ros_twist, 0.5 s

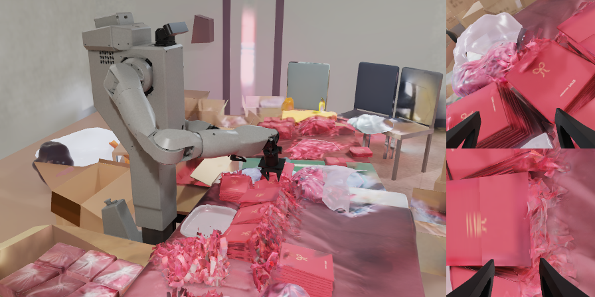R 610 -58 196, 4 32 -95, 100 -2 3, 42. L 424 198 184, 92 -17 -36, -32 -85 -42, 69. Camera 952 -1661 925, -31 89 -34, 94 34 0

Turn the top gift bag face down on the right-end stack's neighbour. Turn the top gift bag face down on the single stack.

right_twist: {linear: {x: -0.085, y: -0.111, z: -0.020}, angular: {x: -0.11, y: -0.68, z: -0.02}}
right_gripper: {position: 0.052}
left_twist: {linear: {x: -0.064, y: -0.106, z: -0.023}, angular: {x: 0.58, y: -0.08, z: -0.44}}
left_gripper: {position: 0.056}
